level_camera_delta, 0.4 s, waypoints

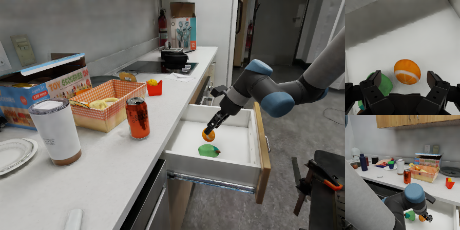R 141 429 674, -47 87 15, 57 17 80, 78. Camera 359, -2 47 88, 100 4 0

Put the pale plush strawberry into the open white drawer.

R493342502502477477499
